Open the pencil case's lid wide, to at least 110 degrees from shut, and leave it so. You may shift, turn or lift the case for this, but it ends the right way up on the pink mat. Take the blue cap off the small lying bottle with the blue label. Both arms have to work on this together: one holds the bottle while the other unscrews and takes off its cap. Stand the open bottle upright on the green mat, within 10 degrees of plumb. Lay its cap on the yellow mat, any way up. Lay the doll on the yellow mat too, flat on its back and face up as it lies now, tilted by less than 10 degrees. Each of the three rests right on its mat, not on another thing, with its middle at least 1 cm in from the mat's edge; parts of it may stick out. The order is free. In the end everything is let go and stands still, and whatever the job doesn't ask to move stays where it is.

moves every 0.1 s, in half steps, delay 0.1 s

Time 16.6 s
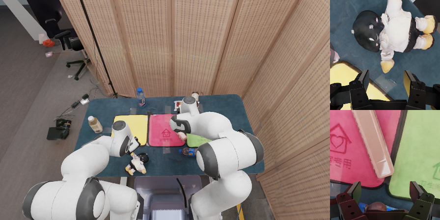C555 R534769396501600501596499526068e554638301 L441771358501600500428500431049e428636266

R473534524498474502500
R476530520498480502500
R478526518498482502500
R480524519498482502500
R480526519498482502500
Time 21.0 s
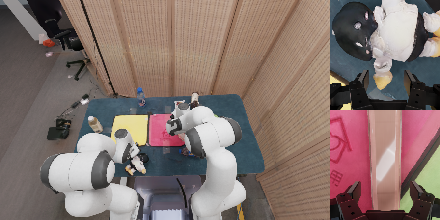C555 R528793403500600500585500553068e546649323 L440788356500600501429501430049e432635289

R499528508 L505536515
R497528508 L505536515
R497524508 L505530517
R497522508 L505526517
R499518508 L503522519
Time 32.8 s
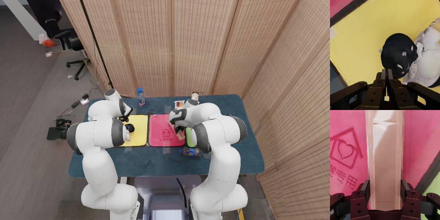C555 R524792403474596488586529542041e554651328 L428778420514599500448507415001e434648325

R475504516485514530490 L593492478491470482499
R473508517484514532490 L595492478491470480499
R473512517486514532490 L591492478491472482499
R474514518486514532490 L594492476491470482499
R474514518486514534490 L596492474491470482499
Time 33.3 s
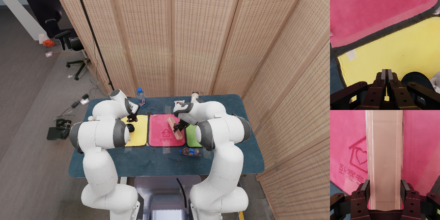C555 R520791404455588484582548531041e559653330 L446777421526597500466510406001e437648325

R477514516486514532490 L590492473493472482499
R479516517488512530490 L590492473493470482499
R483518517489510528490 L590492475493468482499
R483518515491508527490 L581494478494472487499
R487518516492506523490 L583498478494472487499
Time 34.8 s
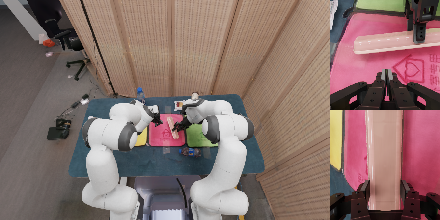C555 R517794406432571481568570519041e567661338 L493781417553584511517503401001e445650327

L532518504498490498499
L530516505498490498499
L530516505498490498499
L530516503498492498499
L528518503498492498499
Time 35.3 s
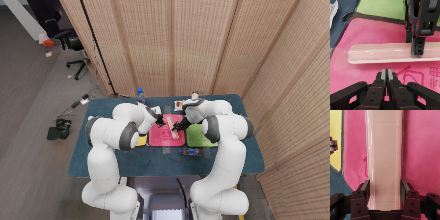C555 R516794406432571481568571519041e567662339 L498783416555583513522501402001e447651329

L524516504498494500499
L522516504500494500499
L524516504500494500499
L522514504500494500499
L518514503
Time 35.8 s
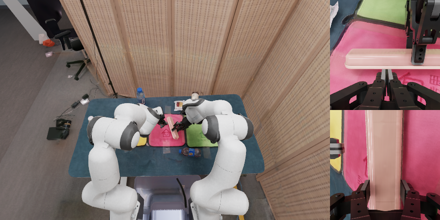C555 R516794406432571481568571519041e567662339 L501784416555582515525500403001e447652330

L513512504
L509512504
L508510503
L508510503
L508510503
L508510503
L506508503
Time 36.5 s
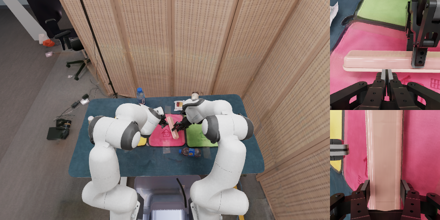C555 R516794407432571481568571519041e567662339 L502785417555582515526500403001e448653330

L502504502
hold
L496498501
L496498501
L496498499
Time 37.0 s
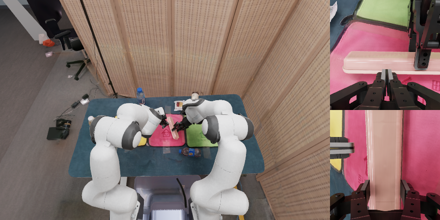C555 R516794406432571481568571519041e567661338 L503786417555582516526501404001e449654331

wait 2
L500498498
L501498496
L501498496
L502500498
L504504499
L510512502
L516522503
L517530505
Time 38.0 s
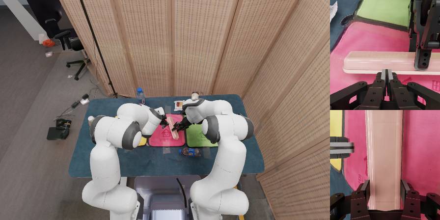C555 R516794406432571481568571519041e567661338 L504786417555582515527500404001e449654332

L519536509
L512536510
L504534509
L497532508
L491532504
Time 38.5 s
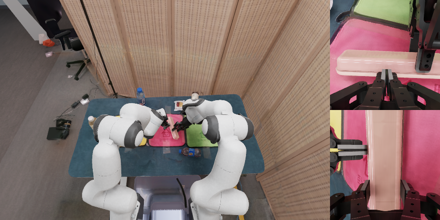C555 R517794406432571482569570518041e567661338 L505791417555582515528499404001e450657334

R496498499499498504490 L489536502
R494498499 L489542502
R498498500495498515490 L491540504
R500496500493498527490 L495538505
R504498503492498533490 L499514508
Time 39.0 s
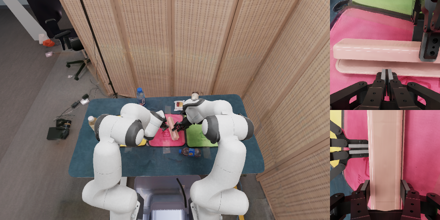C555 R516793405430568480566573517041e568662339 L502797416554583515528499404001e451658336

R510504510494500533490 L501492508505504497499
R512512514498500524490 L508480512505504497499
R507516516499500516490 L514476511
R501514514502498511490 L521482508
R496510513503498509490 L523490506
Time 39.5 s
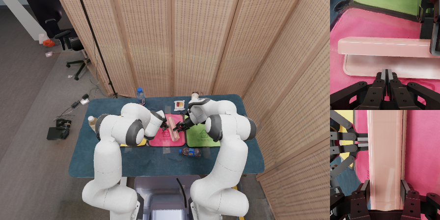C555 R518793405423560478558580513041e572664340 L503796417555582516528500404001e451659337

R498508514503498507490 L520496502
R500508512503498507490 L514504500
R502508511503498507490 L506512501
R505508507 L504518501
R506506503 L502520502
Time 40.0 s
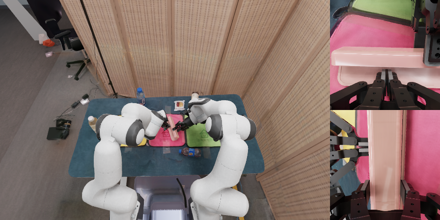C555 R517793406421558478556582515041e573666342 L506796417555582515527500404001e451660337

R502504500 L501520504
L501516506
L501512506
R498498498 L501512506
R499498496 L501512506
R499498496 L501512504
R499498496 L501512504
R499498496 L501512504
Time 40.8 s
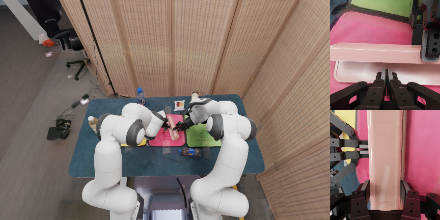C555 R518794407420556478555583515041e574668342 L505797417555582515527499404001e451660338

R499498496 L501512504
R499498496 L501512504
R499498496 L501512504
R499498496 L501512504
R499500496 L501510504
R499500496 L503510505
R501500494 L503510505
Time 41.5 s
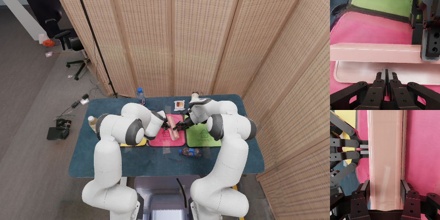C555 R517794407421557478555582515041e574668342 L505797417556582515527500404001e450660338

R501500494 L503510505
R501500494 L503510505
R501500494 L503510505
R501500494 L503510505
R501500494498500500515 L503510505
R501500494498500500515 L503510505
R501498492498500498515 L503510505
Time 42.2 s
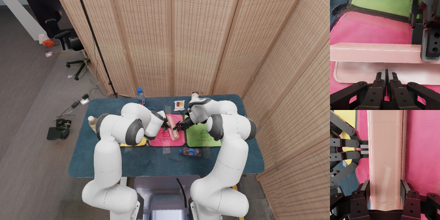C555 R517794407421557478555582516044e573667342 L505797417556582515527500404001e450660338

R501496492501502496510 L504510503
R507496495504502487500 L500512500
R510496490506502479500 L500512500
R511500486510504465500 L498512498
R511500482512504455500 L498512498
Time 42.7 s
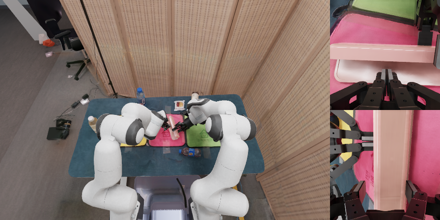C555 R517794404425562478560578518056e571664340 L506797418556581516527500404001e450661339

R513498484513504450511 L496512497
R515496484514504446511 L496512497
R516496491516506446509 L496512497
R519498495515506448500 L496512497
R518502499514506456500 L496512497
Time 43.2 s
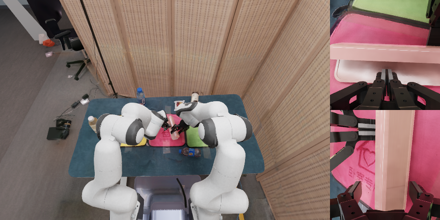C555 R517794400449584484581554524066e561655332 L506797418556581516527500404001e450661339

R520506502511506461500 L496512497
R521512508509506471500 L496512497
R523518510506506479500 L497512495
R526516515504506487500 L497512495
R529514517503508492500 L497512495
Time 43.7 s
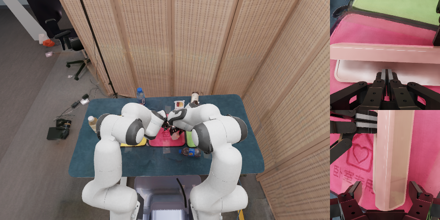C555 R517795398468594490590534528066e554651327 L506797418556581516527500404001e450661339

R537506523503508494500 L497512495
R540502523503506494500 L497512495
R544498524501506494500 L497512495
R548494527503506494500 L497512495
R550492527504506491500 L497512495
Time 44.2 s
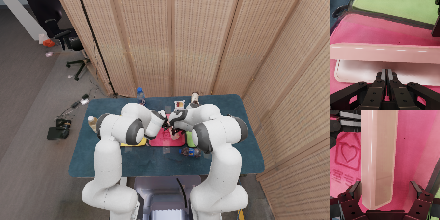C555 R523795400472596491591530528066e554651327 L506797418556581516527500404001e450661339

R554492526504506489500 L497512495
R556496526503506484500 L497512495
R555500524505506483500 L497512495
R547502523505508483500 L497512495
R537502521505508485500 L495512495
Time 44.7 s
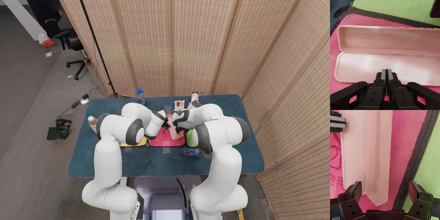C555 R531794402479598493593522528066e554650326 L506797418556581516527500404001e451661339

R527492517505514483500 L495512493
R522480514506518479500 L495512493
R516464513506522477500 L495512493
R512452510509526475500 L495512493
R510456510508524479500 L495512493
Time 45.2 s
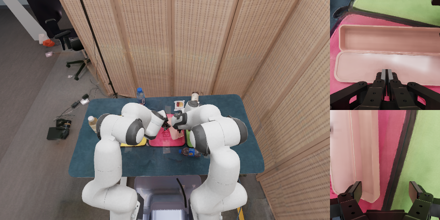C555 R535792404492600496597509523066e551649324 L506797419556581516527500404001e451661339

R511464506507520485500 L495512493
R513480504504514491500 L495512493
R515492505501510496500 L495512493
R517500507498508498500 L495512493
R517502509498506498500 L495512493
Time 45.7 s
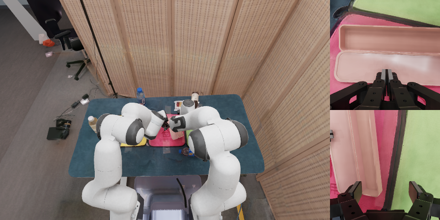C555 R534786404499600500599501516066e549646319 L506797419556581516527500404001e451661339

R515502509498506498500 L495512493
R512502510500506498500 L495512493
R510502510 L495512493
R504502509 L495512493
R501502508 L495512493
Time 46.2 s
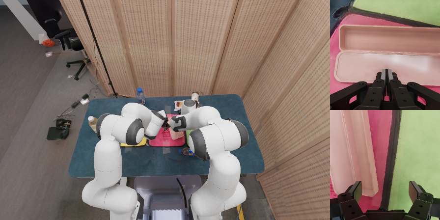C555 R536786404500600500599500513066e549646319 L506797419556581516527500404001e451661339

R499502508 L495512493
R497502506 L495512493
R499504504 L495512493
R500504502 L495512493
R500506502 L495512493
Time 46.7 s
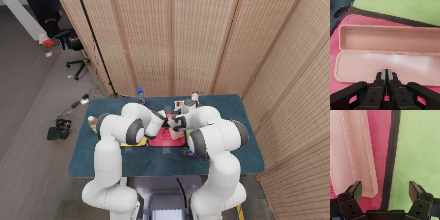C555 R536786405500600500599500513066e549646319 L506797419556581516527500404001e451661339

R502506502 L495512493
R500506502 L495512493
R500504502 L495512493
L495512493
L495512493
L495512493
L495512493
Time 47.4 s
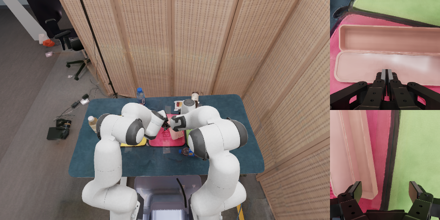C555 R536786405500600500599500513066e549646319 L506797419556581516527500404001e451661339

L495512493
R501496496500504500519 L495504493
R501492492500508498519 L495498493
R501482484503518496518 L495478493
R501474474505528497505 L495458493
R499460461507538495500 L487436494499504506499
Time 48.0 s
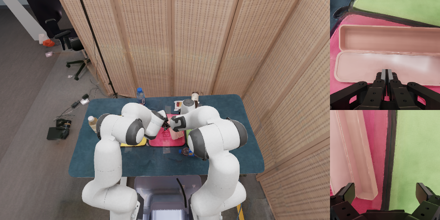C555 R536786405502600500600498507085e549646319 L506797419556581516527500404001e451661338

R501450449509544496500 L481414493498508510499
R503442440509548494500 L463404489498514520540
R501438435511550496500 L451402481497520526540
R502442431511550496500 L436412470494524532540
R504448432509552496500 L425420464494528535540
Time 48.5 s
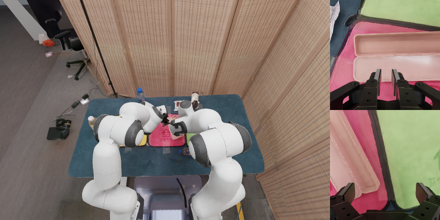C555 R536779399509599505596492474085e550642311 L502785423548587513517506402029e450656333

R504460432509552496500 L420426461493528539531
R504470432509552496500 L418430461493528541518
R504478434509550496500 L418432461493528541506
R504486434509550496500 L419432463493526541500
R503488436509550496500 L419430467495526542500
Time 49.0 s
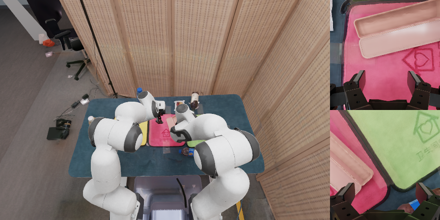C555 R536775391516599506583490445085e552638303 L491777423530595506497507400059e450651327

R503488436509550496500 L418430471495526542500
R501488435509550496500 L423432474495524540500
R499488435509550496500 L427436475495520538500
R499486435509550496500 L439448475495514530500
R499486435509550496500 L450456475496508524500
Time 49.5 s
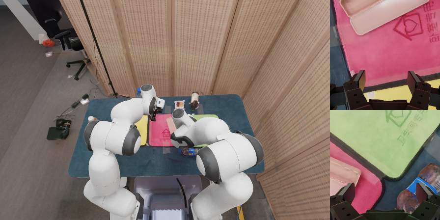C555 R536775383524597505556491418085e553637298 L479768423507600502475504403059e449647322

R501486435509550496500 L460468475495502517500
R501488435509550496500 L466474474496498513500
R501488435509550494500 L470476474496496511500
R501488435509550494500 L472476475496494509500
R501490439509546494500 L472476475496494509500
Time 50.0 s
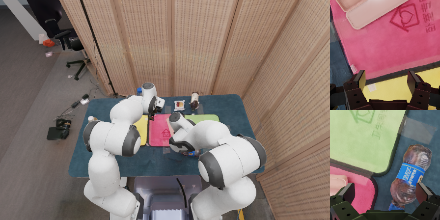C555 R536775374530595501525494403085e554636294 L478766423504600502472503404059e449646321

R502490443509540496500 L472476475496494509500
R503490450507534495500 L478478478497496508500
R503490460504522499500 L485484481
R502490464504518499500 L493492484
R502490464504520499500 L496502487
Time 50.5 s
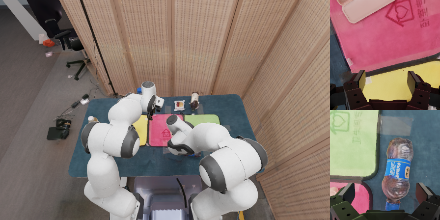C555 R536775370533594499505497400085e554636292 L475763421500600500474500403059e448645319

R501490460504522499500 L497506491
R501490462502516498500 L498506498
R500490464502514500500 L500504502
R500492465502512500500 L501502506
R500492467502510502500 L503500507
